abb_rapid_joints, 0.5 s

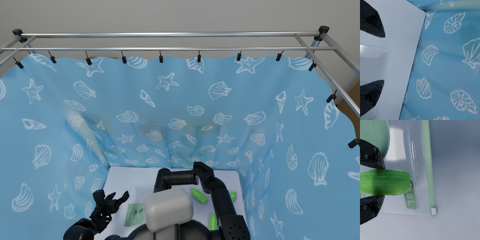R joints -73 0 101 -79 101 -66 -9, 248 112 29, -31 21 -92, -93 12 34, 47. L joints 60 43 40 -147 80 32 22, 337 318 202, 77 -16 -62, -1 -97 23, 79. Camera -47 -55 1313, 64 -2 -77, -6 -100 -3
T_ROB_R: MoveAbsJ [-72.6,-0.3,100.8,-79.3,100.7,-66.3,-9.5], vmax, fine, tool0;
T_ROB_R: g_MoveTo 46.9;
T_ROB_L: MoveAbsJ [60.5,43.4,40.1,-147.1,80.4,32.3,21.8], vmax, fine, tool0;
T_ROB_L: g_MoveTo 79.0;

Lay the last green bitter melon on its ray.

T_ROB_R: MoveAbsJ [-74.9,-1.9,97.1,-83.3,95.5,-70.6,-5.4], vmax, fine, tool0;
T_ROB_R: g_MoveTo 24.6;
T_ROB_L: g_MoveTo 80.3;
